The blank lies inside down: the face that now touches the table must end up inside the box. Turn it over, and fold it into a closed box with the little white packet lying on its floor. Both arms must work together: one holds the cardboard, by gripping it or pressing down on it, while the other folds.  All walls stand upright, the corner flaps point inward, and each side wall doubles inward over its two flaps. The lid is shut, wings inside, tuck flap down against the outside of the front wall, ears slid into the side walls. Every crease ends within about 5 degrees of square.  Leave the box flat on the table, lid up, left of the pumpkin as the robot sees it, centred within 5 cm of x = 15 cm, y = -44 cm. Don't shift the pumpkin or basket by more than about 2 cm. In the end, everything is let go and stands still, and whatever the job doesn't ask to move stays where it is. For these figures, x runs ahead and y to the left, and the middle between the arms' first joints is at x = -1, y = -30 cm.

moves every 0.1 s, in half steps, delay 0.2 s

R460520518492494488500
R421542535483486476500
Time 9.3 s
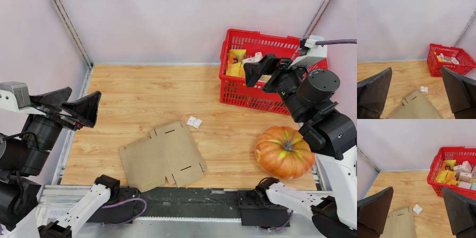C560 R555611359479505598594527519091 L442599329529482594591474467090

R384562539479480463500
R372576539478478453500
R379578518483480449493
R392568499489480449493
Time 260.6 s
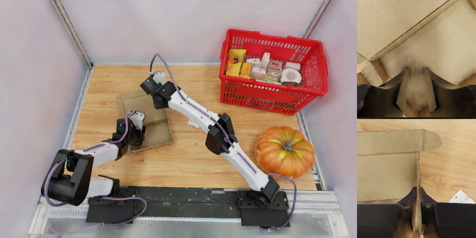C560 R478713395493578562598494519008 L451734363526569567593500464031

L487524475487498504500
L487524475487498504500
L487524475487498504500
L487524475487498504500
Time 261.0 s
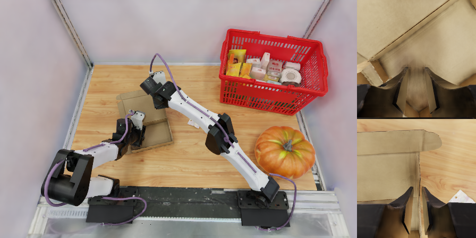C560 R478713395493578562598494519018 L451734363526569567593500464031

L487524475487498504500
L487522475487498504500
L487522475487498504500
L487524475487498504500
L487526475487498504500
L489526474487498504500
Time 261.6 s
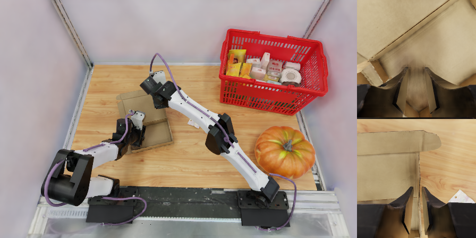C560 R478713395493578562598494519018 L451734363526569567593500464031

L487524475487498504500
L487522475487498504500
L485524475487498504500
L487524475487498504500
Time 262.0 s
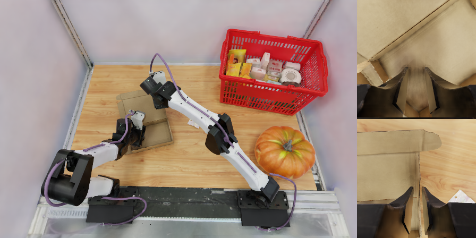C560 R478713395493578562598493519018 L451734363526569567593500464031

L487524475487498504500
L489524474487498504500
R500488494501498504500 L487524475487498504500
R498478488500496506500 L487524475487498504500
R488458496507492515500 L485524475487498504500
R471416508518490528500 L487524475487498504500
R467390515529486537500 L489524474487498504500
R473378520537484540500 L487524475487498504500
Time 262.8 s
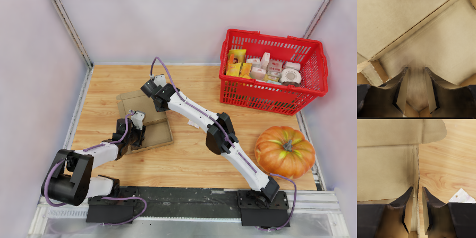C560 R479718393494580560598492520018 L451734363526569567593500464031

R483384518541480541506 L487524475487498504500
R487386523546478543506 L487524475487498504500
R484404514543468547508 L487524475487498504500
R484418508540460550500 L487524475487498504500
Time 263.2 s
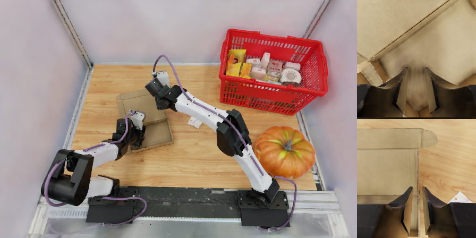C560 R479708393480570568597502526023 L451734363526569567593500464031

R486424520534452552507 L487524475487498504500
R484424533531446555505 L487524475487498504500
R486430547525444555507 L487524475487498504500
R494444546520444552500 L487524475487498504500
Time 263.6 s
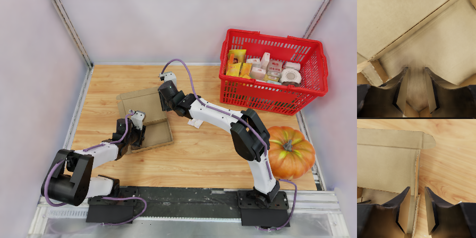C560 R481705394458558569590515541031 L451734363526569567593500464031

R493452547515446545506 L487524475487498504500
R486456545512450542500 L487524475487498504500
R472466541512456536506 L487524475487498504500
R460484539508460529500 L487526475487498504500
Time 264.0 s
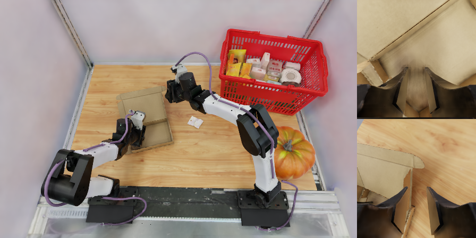C560 R485702404436545562577531556037 L451734363526569567593500464031

R453490529508466523500 L487524475487498504500
R451490523508472518500 L487524475487498504500
R461480509511480515500 L487522475487498504500
R473476501510484511500 L487524475487498504500
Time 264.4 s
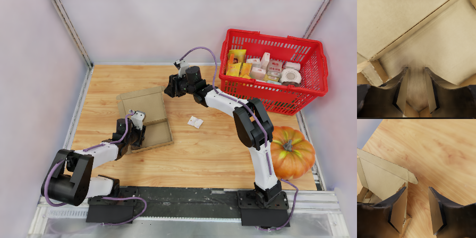C560 R481706411425540553566539564040 L451734363526569567593500464031

R484470497511488509500 L487524475487498504500
R487468498511490509500 L487526475487498504500
R487468500511492509500 L487524475487498504500
R487470500511492509500 L487524475487498504500
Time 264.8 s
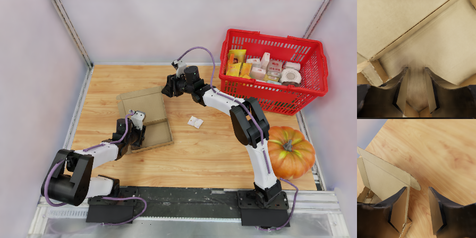C560 R479706411423539551564540566040 L451734363526569567593500464031

R490474501511494507500 L487524475487498504500
R494480500508496506500 L487524475487498504500
R497486499 L487524475487498504500
R499494498 L487524475487498504500
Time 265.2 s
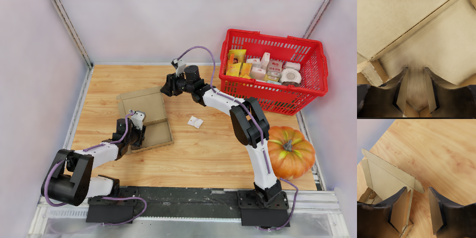C560 R478704411420534550560540569040 L451734363526569567593500464031

L489524474487498504500
R503502497 L487524475487498504500
R503502497 L487524475487498504500
R503502497 L485524475487498504500
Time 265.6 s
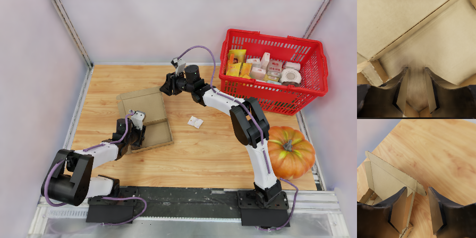C560 R478703411420532550560539570040 L451734363526569567593500464031

R503502497 L487524475487498504500
R503502497 L489524474487498504500
R504502499 L489524474487498504500
R504500499 L487524475487498504500
L485524475487498504500
L485524475487498504500
L487524475487498504500
L487524475487498504500
L489524474487498504500
R496506499499502498500 L487526475487498504500
R488516502499504498500 L487524475487498504500
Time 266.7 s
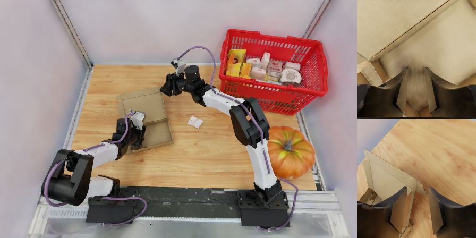C560 R478703411420533550560539570040 L451734363526569567593500464031

R496516501499514492500 L485524475487498504500
R504516501499522485500 L487524475487498504500
R506516494501532477500 L487524475487498504500
R508510487501540470500 L489524474487498504500
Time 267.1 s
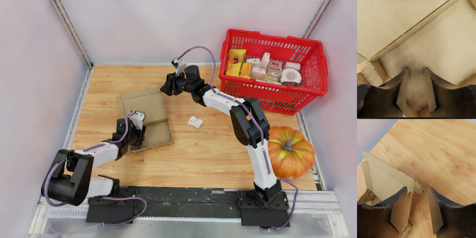C560 R479704412423535554564538567040 L451734363526569567593500464031

R509502489505546465500 L487524475487498504500
R514502491508552461500 L487524475487498504500
R516506497509556457494 L485524475487498504500
R514504504511558456494 L487524475487498504500
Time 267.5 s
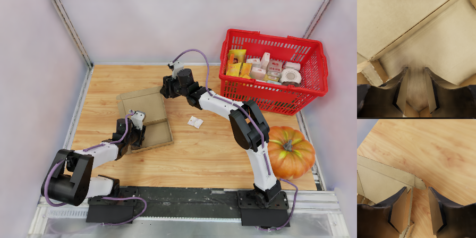C560 R478705409439544566579527555040 L451734363526569567593500464031

R511496507511558458491 L489524474487498504500
R508504510512556460495 L489524474487498504500
R495524510507546466500 L487524475487498504500
R482540510504538473500 L485524475487498504500
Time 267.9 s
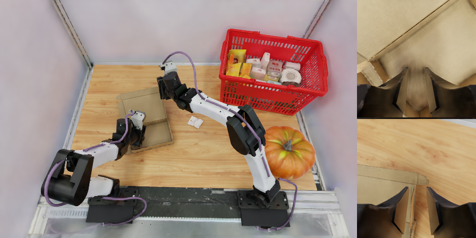C560 R477698408463546581593509537031 L451734363526569567593500464031

R487548506499526479500 L485524475487498504500
R496542506498520488500 L487524475487498504500
R505538503497514492500 L487524475487498504500
R504532505499512496500 L487524475487498504500
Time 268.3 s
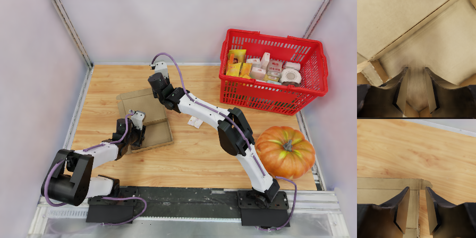C560 R474699408478547586597499526031 L451734363526569567593500464031

R497530505499508496500 L487524475487498504500
R496530506499506496500 L487524475487498504500
R495528504 L489524474487498504500
R494524500 L487524475487498504500
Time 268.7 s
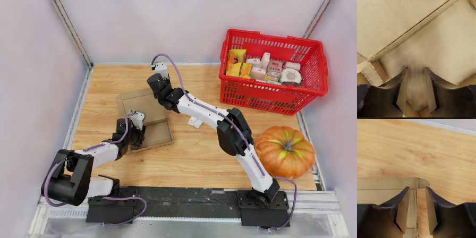C560 R475700409481547586597497522031 L451734363526569567593500464031

R495512497 L487524475487498504500
R495498497 L487524475487498504500
R496490499 L487526475487498504500
R498490501 L487524475487498504500
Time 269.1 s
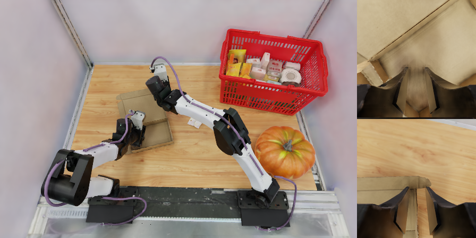C560 R475704409483548586598496521031 L451734363526569567593500464031

R499492503 L487524475487498504500
R501494502 L487524475487498504500
R501494502 L487524475487498504500
R500496500 L487524475487498504500
R500496500 L487524475487498504500
R500496500 L487524475487498504500
R500496500 L487524475487498504500
R500496500 L487524475487498504500
R500496500 L487524475487498504500
L487524475487498504500
L487524475487498504500
L487524475487498504500
R494486496499490511489 L487524475487498504500
R486476490500478519489 L487524475487498504500
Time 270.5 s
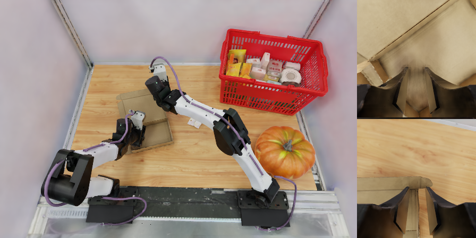C560 R475703409483548586598496521031 L451734363526569567593500464031

R494470483498468524482 L487524475487498504500
R500454481499462528489 L487524475487498504500
R511446488500456532482 L487524475487498504500
R516448492500450536489 L487524475487498504500
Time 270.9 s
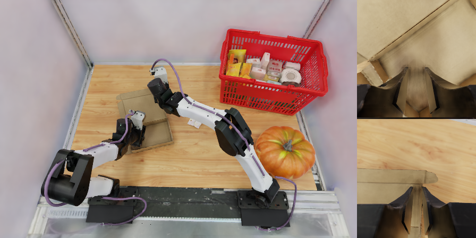C560 R474705405472549582595503531011 L451734363526569567593500464031

R530466501497446535495 L487524475487498504500
R537482504495444535500 L487524475487498504500
R532492513494444534500 L487524475487498504500
R525496517494446534500 L487524475487498504500
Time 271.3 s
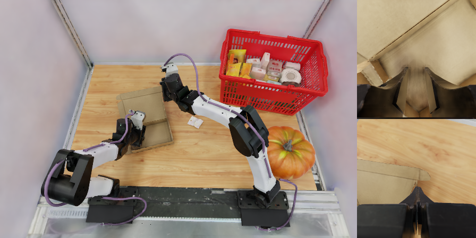C560 R481701406450545574586518547000 L451734363526569567593500464031

R506502523496448533500 L487524475487498504500
R494516527496448531500 L487524475487498504500
R487544532494454525500 L487524475487498504500
R484564539492460520500 L489524474487498504500
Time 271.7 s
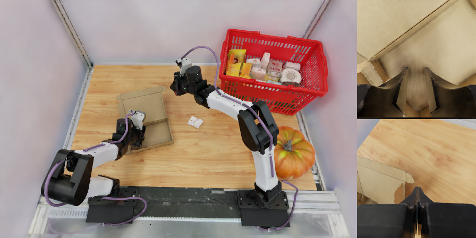C560 R487699412431537562573532561000 L451734363526569567593500464031

R472558537492470515500 L489524474487498504500
R461540534498478513500 L487524475487498504500
R446512514502482512500 L485524475487498504500
R442498496503484509500 L485524475487498504500
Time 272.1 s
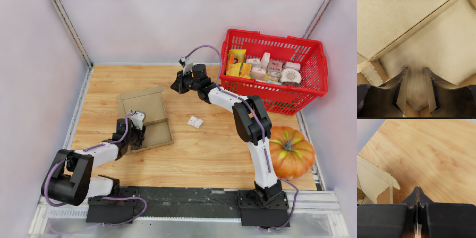C560 R486709419422535552563540567000 L451734363526569567593500464031

R456490477500488506500 L487524475487498504500
R466484463499488504500 L487524475487498504500
R482486460497490503500 L489524474487498504500
R497482459497494503500 L487524475487498504500
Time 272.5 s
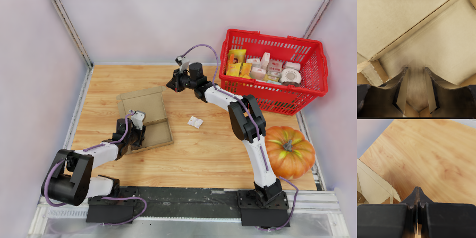C560 R480708419419532550559540570000 L451734363526569567593500464031

R505470458497494505500 L487524475487498504500
R503456459502494506500 L487524475487498504500
R497450465504494507500 L487524475487498504500
R493456467504494505500 L487524475487498504500
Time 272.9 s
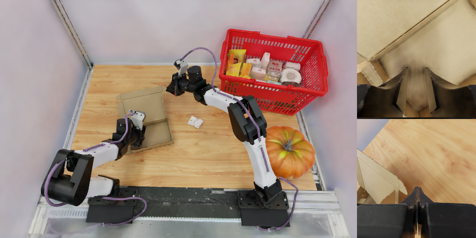C560 R481709414419534548559541570000 L451734363526569567593500464031

R488468470501494504500 L487524475487498504500
R489478472499494503500 L487524475487498504500
R490484478 L487524475487498504500
R494488481 L487526475487498504500
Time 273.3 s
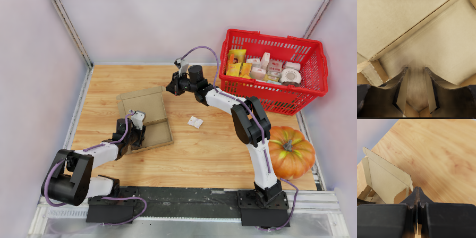C560 R480704411418532548557540571000 L451734363526569567593500464031

R497490484 L487526475487498504500
R499490484 L487524475487498504500
R499490484 L487522475487498504500
R497490486 L487522475487498504500
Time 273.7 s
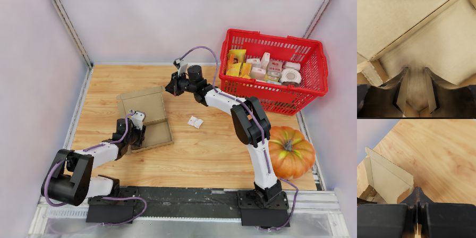C560 R480704411418532548557540571000 L451734363526569567593500464031

R497492491 L487524475487498504500
R497498492 L487526475487498504500
R498504494 L487526475487498504500
R501506496 L487524475487498504500
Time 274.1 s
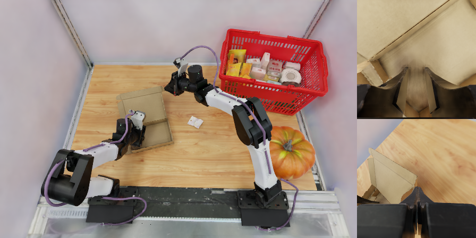C560 R479702410418531547556541572000 L451734363526569567593500464031

R501506496 L487524475487498504500
R499506498 L489522474487498504500
R500504500 L489524474487498504500
L487524475487498504500
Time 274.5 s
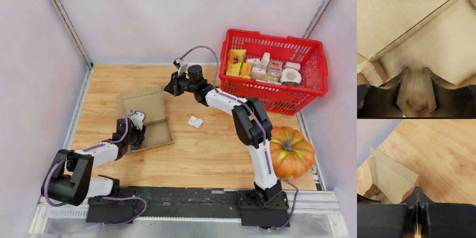C560 R479702409417532546556541572000 L451734363526569567593500464031

L485526475487498504500
R515504506502514493500 L485524475487498504500
R528508509503526484500 L487524475487498504500
R541506507503538478500 L489522474487498504500
R546496510506544473500 L489524474487498504500
R544488504508550468514 L487524475487498504500
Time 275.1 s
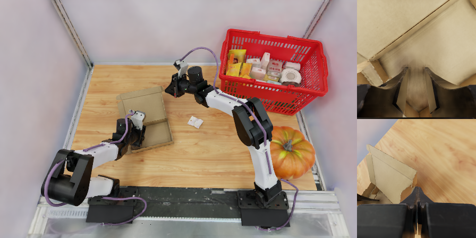C560 R481704408422536550562540568000 L451734363526569567593500464031

R540486499511556463509 L485526475487498504500
R532490487511558456521 L485524475487498504500
R529494480509560453511 L487524475487498504500
R527502485509560453522 L487522475487498504500
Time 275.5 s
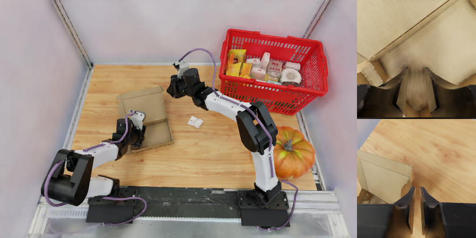C560 R483700406439543566579528555012 L451734363526569567593500464031

R525496498511562452513 L487524475487498504500
R504482513516558461510 L487524475487498504500
R486486522516552467500 L489526474487498504500
R479522530512542473500 L489524474487498504500
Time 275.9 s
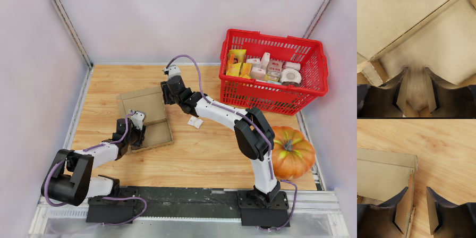C560 R481696400463549579592509538033 L451734363526569567593500464031

R481552538504532475500 L487524475487498504500
R500566549501526478500 L485524475487498504500
R511562558501522485500 L485524475487498504500
R517544545501518489500 L487524475487498504500
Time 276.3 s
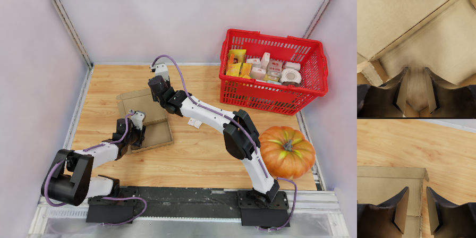C560 R473697403476547585596501527034 L451734363526569567593500464031

R520530533501514491500 L487524475487498504500
R520520527502512493500 L489524474487498504500
R519516525503512495500 L487524475487498504500
R520516527503512495500 L487524475487498504500
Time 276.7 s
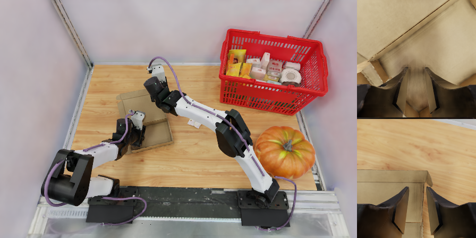C560 R472700404478548585597498526034 L451734363526569567593500464031

R520516527503512495500 L485524475487498504500
R518518523503510495500 L487524475487498504500
R516518516501508496500 L489524474487498504500
R508512506 L487524475487498504500
